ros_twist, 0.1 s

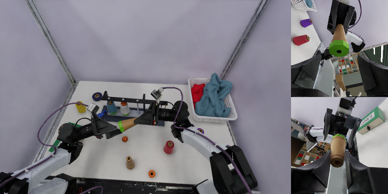R 254 -3 284, 1 100 7, 53 6 -85, 32. L 216 86 267, 34 -93 16, -28 6 96, 89. Camera -73 -54 849, 63 3 -77, 5 -100 0

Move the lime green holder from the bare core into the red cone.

right_twist: {linear: {x: 0.000, y: 0.000, z: 0.000}, angular: {x: 0.00, y: 0.00, z: 0.00}}
right_gripper: {position: 0.000}
left_twist: {linear: {x: 0.011, y: -0.030, z: -0.001}, angular: {x: -0.03, y: 0.04, z: -0.01}}
left_gripper: {position: 0.090}
